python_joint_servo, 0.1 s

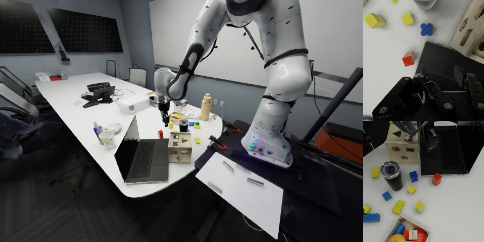R joints 5 29 13 -127 -22 155 -29, 518 185 184, 3 -2 -100, -90 44 -4, 54. Camera 5 608 628, 55 -64 -54, -75 -66 2
arm.servo_j([0.081, 0.502, 0.232, -2.212, -0.381, 2.703, -0.501])
arm.gripper.move(0.054)

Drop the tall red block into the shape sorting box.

arm.servo_j([0.024, 0.683, 0.262, -1.998, -0.387, 2.632, -0.718])
